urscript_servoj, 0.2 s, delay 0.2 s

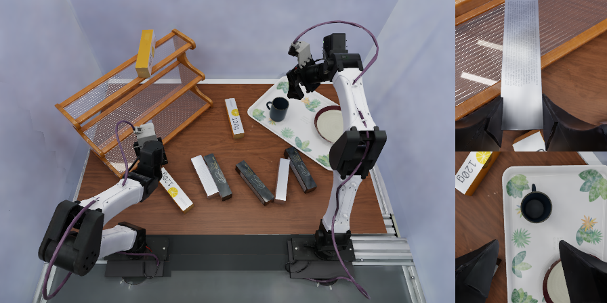R joints 2 122 130 -62 -30 -38, 507 -230 236, 48 51 -71, 74 -67 2, 74. L joints -20 68 23 14 -32 -16, 322 282 100, 86 27 -44, 29 -96 -3, 38. Camera -168 16 966, 49 -1 -87, 0 -100 1
servoj([0.0275, 2.1278, 2.2614, -1.0872, -0.5308, -0.6590]) # right
rq_move(37) # right
servoj([-0.3418, 1.1955, 0.4052, 0.2519, -0.5636, -0.2752]) # left
rq_move(142) # left

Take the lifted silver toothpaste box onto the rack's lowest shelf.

servoj([0.0193, 2.1765, 2.2785, -1.1110, -0.4699, -0.6394]) # right
rq_move(38) # right
servoj([-0.3508, 1.4811, 0.6899, -0.0038, -1.0157, -0.7126]) # left
rq_move(255) # left
